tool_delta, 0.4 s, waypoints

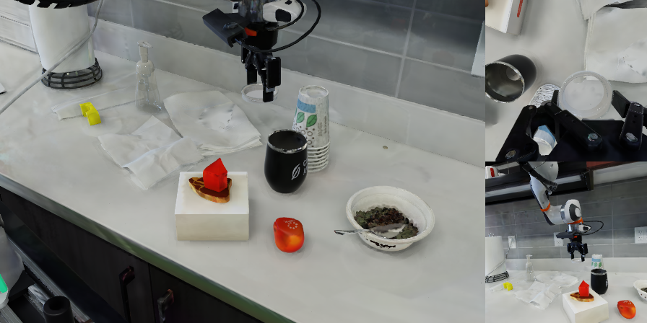R 40 537 1073, 1 100 -2, -38 2 92, 78. Camera 687, 0 55 83, 100 -1 0

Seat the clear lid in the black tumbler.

R518378491498501495460
